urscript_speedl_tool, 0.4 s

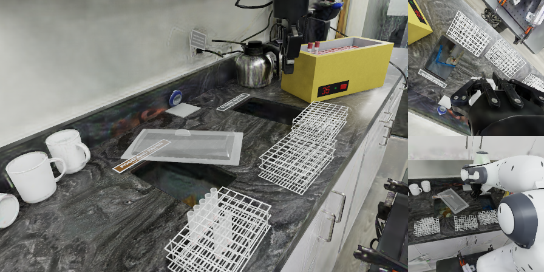R 191 202 673, 4 100 0, -5 0 -100, 27. Camera 414, -3 49 87, 100 7 0

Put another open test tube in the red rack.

speedl(in_tool([-0.193, 0.219, 0.039, 0.00, 0.00, -0.84]), a=5)
rq_move(178)
